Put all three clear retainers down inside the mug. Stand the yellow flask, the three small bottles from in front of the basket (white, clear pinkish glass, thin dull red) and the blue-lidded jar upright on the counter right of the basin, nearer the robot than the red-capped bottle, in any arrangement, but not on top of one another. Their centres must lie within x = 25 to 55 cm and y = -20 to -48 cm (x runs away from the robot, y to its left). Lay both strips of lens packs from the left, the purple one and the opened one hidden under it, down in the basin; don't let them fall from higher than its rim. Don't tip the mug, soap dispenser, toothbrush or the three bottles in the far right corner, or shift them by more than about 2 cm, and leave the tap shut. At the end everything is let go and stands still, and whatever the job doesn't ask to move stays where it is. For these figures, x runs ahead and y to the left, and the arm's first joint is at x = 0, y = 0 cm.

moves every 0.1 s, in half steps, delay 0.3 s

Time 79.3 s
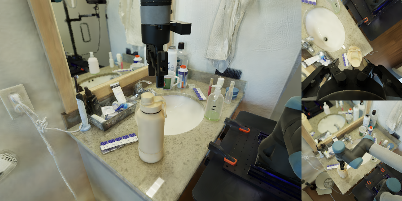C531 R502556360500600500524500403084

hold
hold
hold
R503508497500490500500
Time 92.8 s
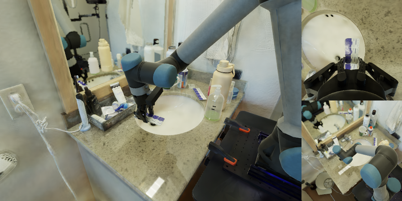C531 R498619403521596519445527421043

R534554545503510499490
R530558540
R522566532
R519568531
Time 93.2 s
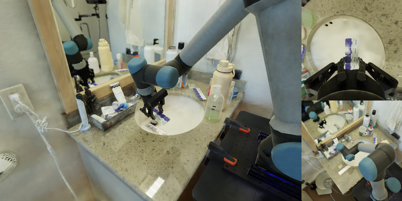C531 R508625414528594519425534443043

R516572527
R516572527
R517572525
R517572525
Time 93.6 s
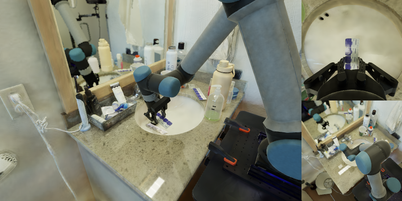C531 R512636420528594519424534444043

R515564525
R512556521
R507532514
R503514508
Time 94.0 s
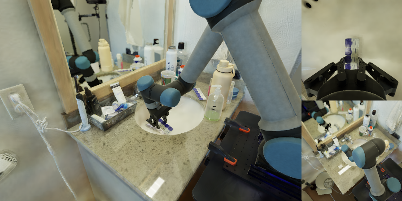C531 R514649425529594519425534444043

R500500504
R498500504
R498500504
hold
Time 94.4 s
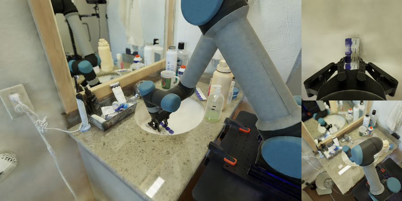C531 R516655426529594519425534444043

hold
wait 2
R501500498500500500519
R501500498500500500519
R500500500500500500519
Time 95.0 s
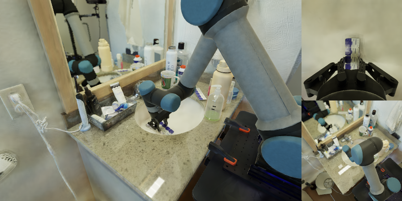C531 R515655427529594519425534444043

R500500500500500500510
R492474494
R485450489
R479424484
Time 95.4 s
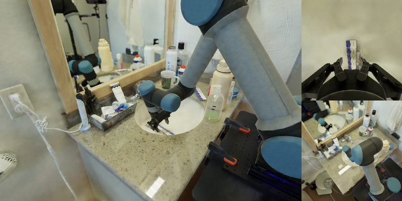C531 R515655427529594519425534444062

R480418482
R482402472497500507505
R485390466491500514505
R492374456487500518510
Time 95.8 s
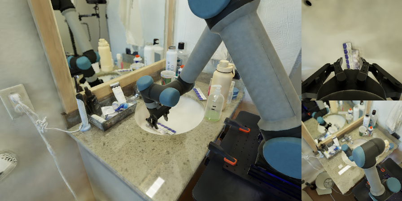C531 R513646425529594519425535444062

R496368452486500520505
R500362447487500523510
R500364447487500523505
R500366447485498522510
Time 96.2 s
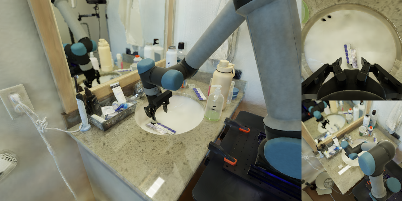C531 R511627419522597513422525442069

R500370447486498520505
R501390456490500517508
R500410467491500514500
R500450485496500509500
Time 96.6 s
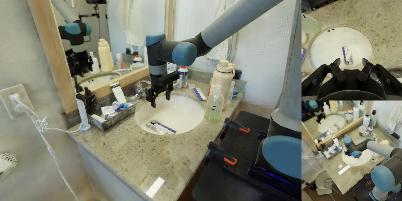C531 R511602409508600505420510440079

R500476496
R500496500
hold
hold
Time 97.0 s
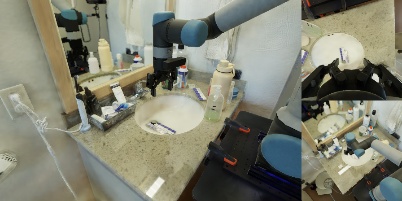C531 R511589404501600500420501440085

hold
hold
hold
hold
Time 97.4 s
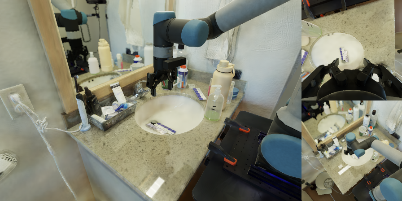C531 R511588404500600500420500440085

hold
hold
hold
hold
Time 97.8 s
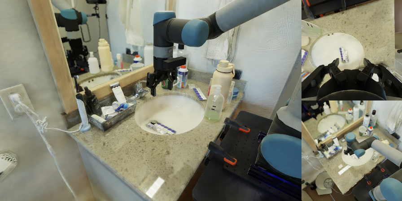C531 R511588404500600500420500440085

hold
hold
hold
hold
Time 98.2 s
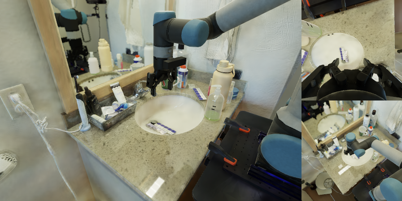C531 R511588404500600500420500440085

done
